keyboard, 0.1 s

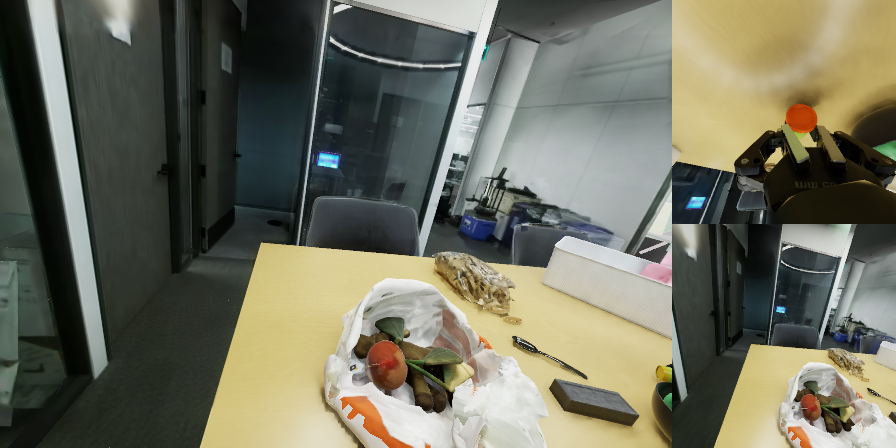R 867 410 474, -39 88 26, -53 1 -85, 39. Camera 444, 5 33 94, 99 -16 0

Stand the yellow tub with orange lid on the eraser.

> a22 r6 w4 k1 q1 l6 x39
